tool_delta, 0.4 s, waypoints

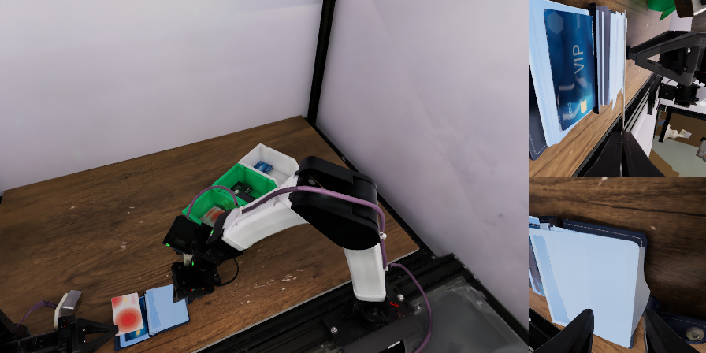R -190 677 266, -49 84 -23, 77 54 34, 32. L -314 644 181, 83 39 40, 35 -92 18, 0. Camera 707, 0 72 70, 100 0 0

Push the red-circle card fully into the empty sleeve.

R499494501502500499491 L498499498501498500499
